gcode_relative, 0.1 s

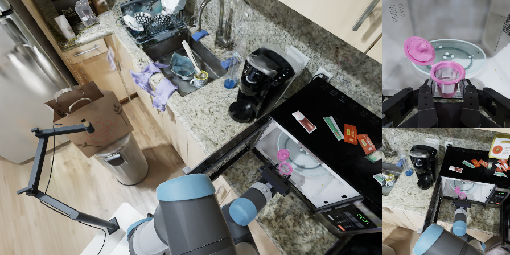R 586 -178 128, 90 -26 -36, -28 -96 0, 38. Camera 163 -30 917, 42 29 -86, 57 -82 0

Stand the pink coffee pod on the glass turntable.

G91 G1 X1.6 Y-0.3 Z-0.5 A0.0 B0.0 C0.0 S0.4
